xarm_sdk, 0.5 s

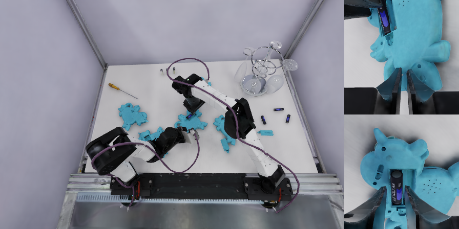R 360 20 52, 20 -24 -95, -76 -65 0, 21. L 262 78 46, 72 -54 -44, -67 -37 -65, 7. Camera -152 50 934, 48 8 -87, 4 -100 -6
right.set_servo_cartesian([359.9, 19.9, 52.4, -180.0, -18.1, -49.3])
right.set_gripper_position(205)
left.set_servo_cartesian([262.4, 77.6, 45.5, -124.0, -38.6, -104.1])
left.set_gripper_position(67)

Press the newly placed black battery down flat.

right.set_servo_cartesian([356.2, 18.3, 38.2, -181.6, -18.1, -48.8])
right.set_gripper_position(27)
left.set_servo_cartesian([250.8, 89.5, 20.8, -130.9, -35.0, -100.1])
left.set_gripper_position(72)
